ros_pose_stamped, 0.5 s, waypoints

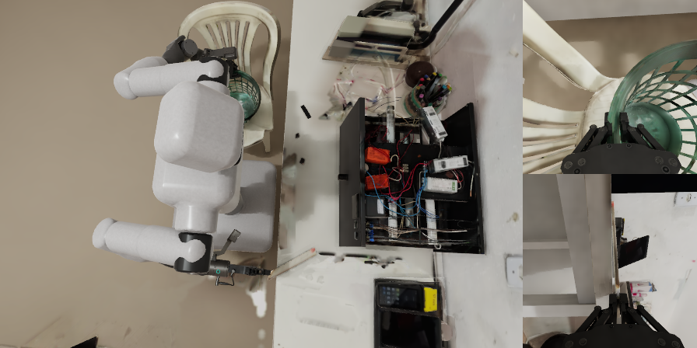R 190 -297 6, 100 -5 0, 0 0 100, 4. L 18 514 -97, 73 6 -68, 0 -100 -8, 10. Camera 160 -211 1193, -1 22 -98, 100 6 0
right_pose: {position: {x: 0.1904, y: -0.2973, z: 0.0061}, orientation: {x: 0.512, y: 0.487, z: 0.488, w: 0.513}}
right_gripper: {position: 0.0042}
left_pose: {position: {x: 0.0179, y: 0.5144, z: -0.0968}, orientation: {x: -0.916, y: 0.016, z: -0.398, w: 0.039}}
left_gripper: {position: 0.0099}

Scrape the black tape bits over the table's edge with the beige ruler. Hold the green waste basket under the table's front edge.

right_pose: {position: {x: 0.1906, y: -0.2975, z: 0.0242}, orientation: {x: 0.511, y: 0.487, z: 0.488, w: 0.513}}
right_gripper: {position: 0.0000}
left_pose: {position: {x: 0.0168, y: 0.5154, z: -0.0715}, orientation: {x: -0.916, y: 0.016, z: -0.398, w: 0.039}}
left_gripper: {position: 0.0000}
